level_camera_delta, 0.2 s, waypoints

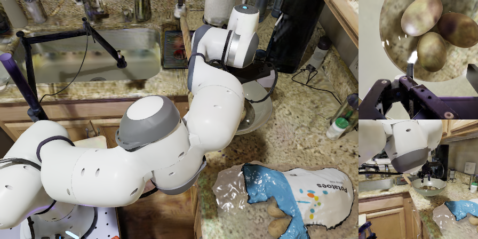R 187 759 699, 0 100 0, -93 0 -37, 73. Camera 863, 0 80 60, 100 0 0

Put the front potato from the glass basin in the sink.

R503535500500499500501
